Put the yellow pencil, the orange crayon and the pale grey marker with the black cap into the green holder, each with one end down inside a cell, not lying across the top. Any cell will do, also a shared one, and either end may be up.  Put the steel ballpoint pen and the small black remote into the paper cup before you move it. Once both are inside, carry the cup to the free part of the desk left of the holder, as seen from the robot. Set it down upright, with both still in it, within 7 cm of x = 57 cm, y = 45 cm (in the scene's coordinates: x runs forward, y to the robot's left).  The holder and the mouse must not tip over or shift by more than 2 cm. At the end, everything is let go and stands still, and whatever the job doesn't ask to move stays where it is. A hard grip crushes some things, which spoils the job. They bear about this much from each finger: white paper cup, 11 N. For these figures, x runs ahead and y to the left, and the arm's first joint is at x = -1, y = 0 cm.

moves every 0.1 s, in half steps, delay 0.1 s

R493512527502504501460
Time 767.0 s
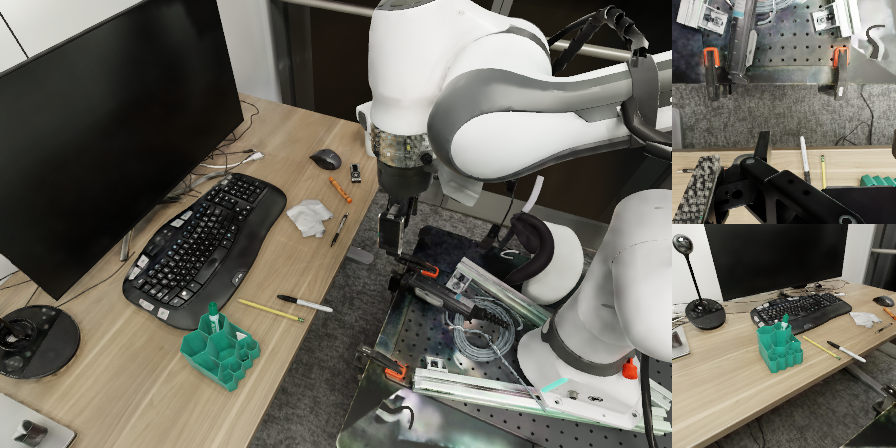C550 R528623346511599495462499408088e634531313

R488526552502508504460
R487530561502508504460
R485538577503510502466
R482540585505510503475
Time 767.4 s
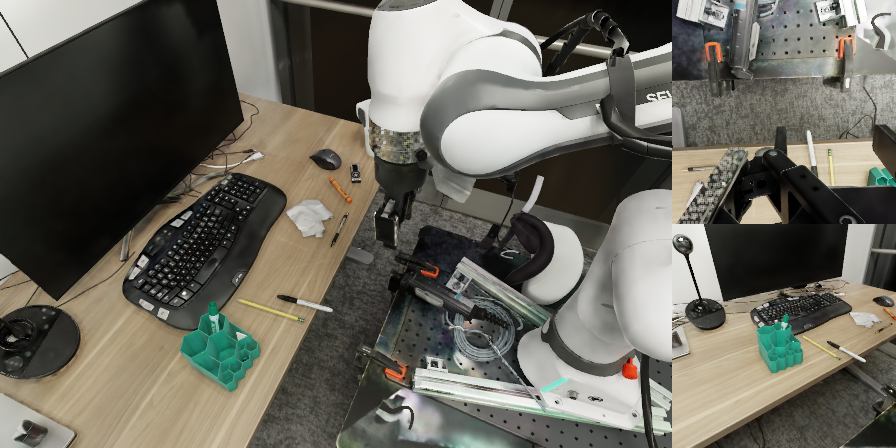C550 R527625351509599495458499409061e631530314

R479542593505510503485
R483532573505506503494
R483532573503506502500
R480532578505506503500
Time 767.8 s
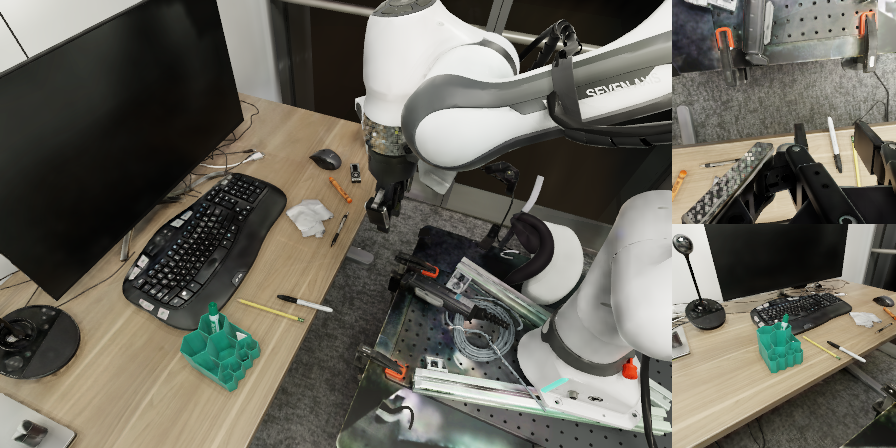C550 R524632363506600495452499412041e625528317

R476534591507508505500
R481526577505506503500
R480528578503506502500
R478530584505506503500
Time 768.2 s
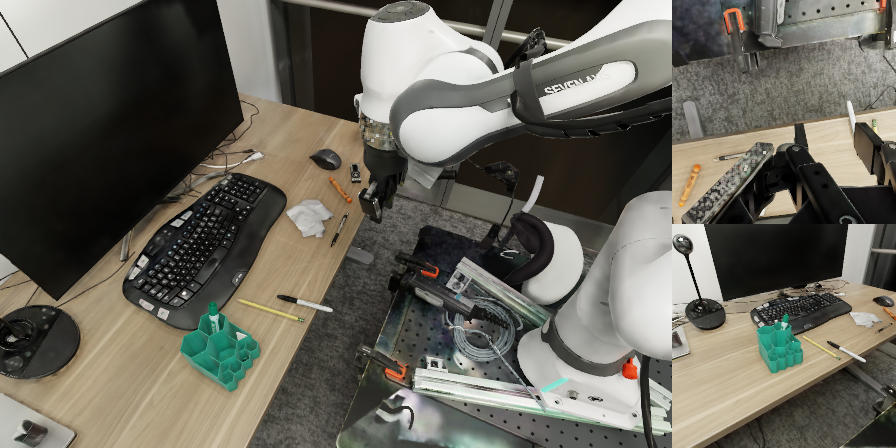C550 R522637373503600497447499415041e619527321

R474534594505508503500
R481528577503504502500
R478530580504506501500
R476532583506506502500
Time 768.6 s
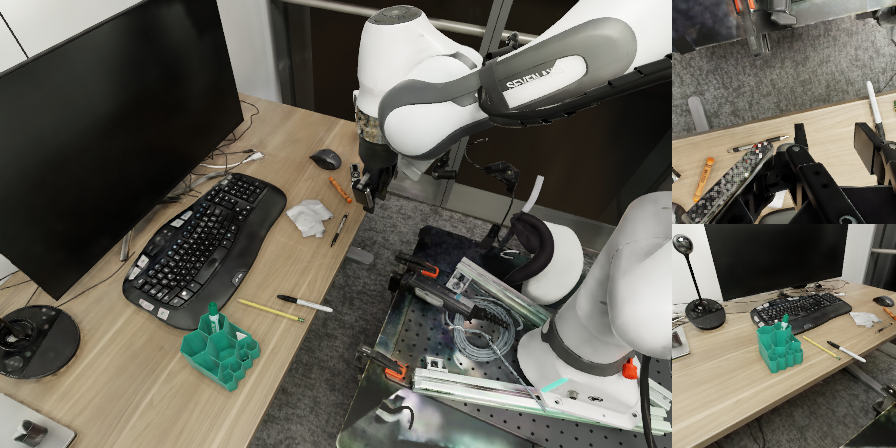C550 R520641382501600497444498417041e613527325

R474536594507508505500
R480530578506506502500
R480532581504506501500
R478534584506506502500
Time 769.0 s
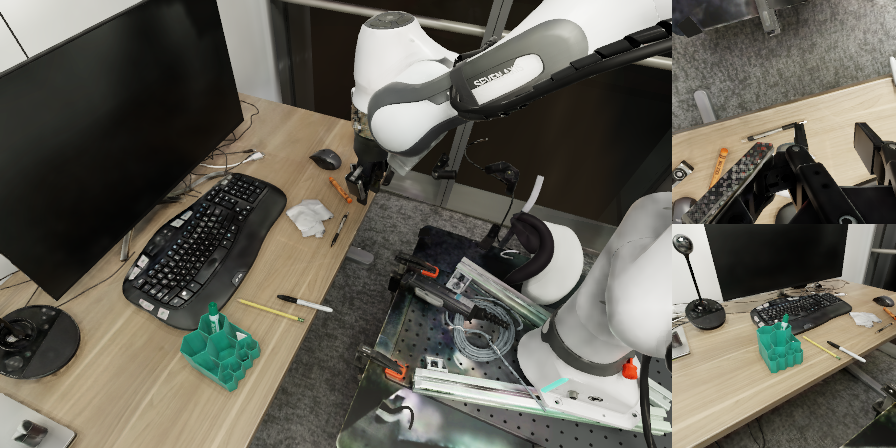C550 R517647393499600499439499421041e605527330

R474536594505508503500
R480530578505506503500
R478532580505506503500
R476534583505506503500
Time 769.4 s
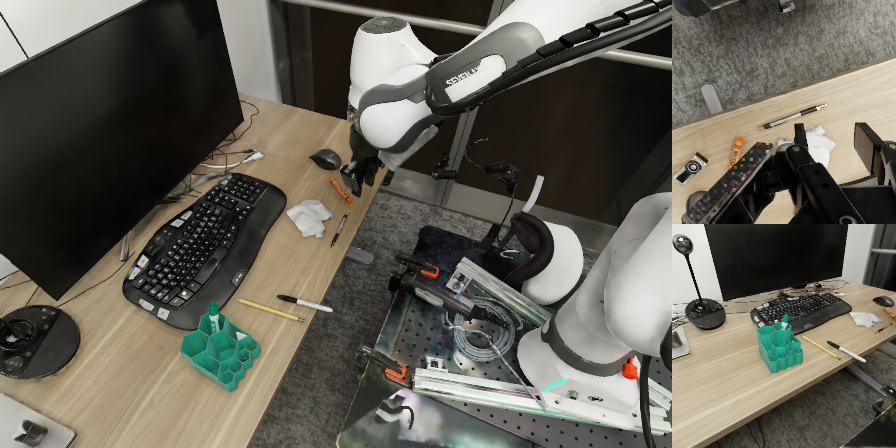C550 R515652404497600502435500424041e598529336

R473538591505508503500
R477530574503506502500
R475534578502508504500
R471538580504508505500
